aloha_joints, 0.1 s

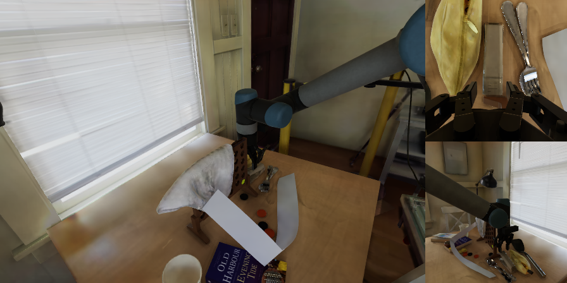R joints -220 -57 90 -123 -92 82, 591 -328 88, -2 -4 -100, -86 52 0, 43. Camera 567 374 581, 20 -86 -48, -98 -17 -10
[-3.832, -0.994, 1.563, -2.151, -1.613, 1.425, 0.51]

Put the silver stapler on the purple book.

[-3.834, -0.942, 1.588, -2.218, -1.608, 1.427, 0.51]
